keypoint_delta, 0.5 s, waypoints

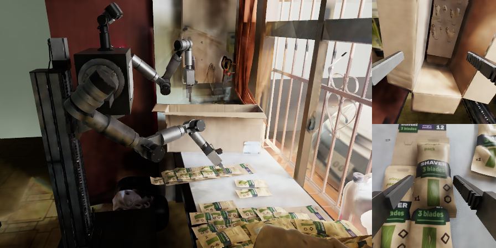R 188 677 1202, 58 80 16, 27 0 -96, 58. L 17 405 1569, 1 100 -1, 13 -1 -99, 92. Camera 717, 0 34 94, 100 0 0

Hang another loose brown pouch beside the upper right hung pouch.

R533477492494496497497496550 L500500500500500500500500500
